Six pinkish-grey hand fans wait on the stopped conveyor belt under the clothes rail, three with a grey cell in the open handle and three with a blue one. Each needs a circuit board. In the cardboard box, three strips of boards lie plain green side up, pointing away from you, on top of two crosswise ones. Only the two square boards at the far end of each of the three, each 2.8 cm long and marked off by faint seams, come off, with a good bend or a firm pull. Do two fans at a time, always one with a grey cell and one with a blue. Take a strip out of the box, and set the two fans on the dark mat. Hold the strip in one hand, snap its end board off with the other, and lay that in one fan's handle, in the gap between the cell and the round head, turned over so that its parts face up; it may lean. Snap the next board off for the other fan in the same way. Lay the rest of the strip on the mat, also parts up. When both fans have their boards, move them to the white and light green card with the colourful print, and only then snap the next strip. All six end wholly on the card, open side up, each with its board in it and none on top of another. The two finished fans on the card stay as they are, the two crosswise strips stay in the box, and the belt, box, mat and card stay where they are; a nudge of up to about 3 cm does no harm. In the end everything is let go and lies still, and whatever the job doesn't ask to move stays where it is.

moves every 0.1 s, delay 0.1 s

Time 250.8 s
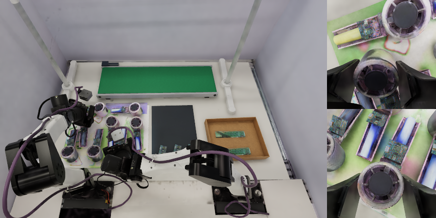C559 R454702321460554574589506545059 L410703361513576564596507471059

L503501502
L502501501
hold
hold
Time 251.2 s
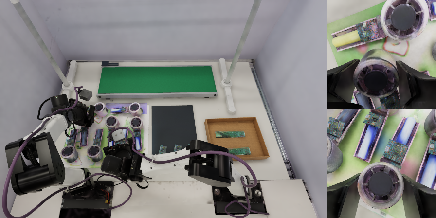C559 R454702321461554575590505543059 L411703361515575564595506471059

hold
hold
R499503499 L500503500
R499506499 L500505500
R499508499 L500508500
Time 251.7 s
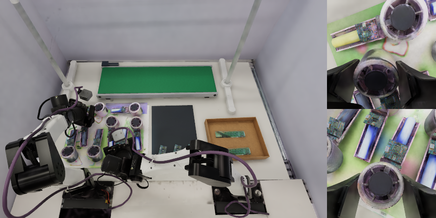C559 R454702321461554575590505543059 L411704361516575564595506470059

R500511499 L500509500
R500508499499499500520 L500506501500500500520
R500505499499499500520 L499503501500500500520
R499502499499499500519 L499500502501500500519
